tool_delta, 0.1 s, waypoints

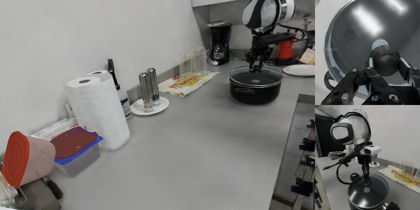R 466 301 911, 1 99 12, -98 3 -17, 47. Camera 469, -6 44 90, 99 13 0

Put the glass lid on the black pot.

R496501501500497500460
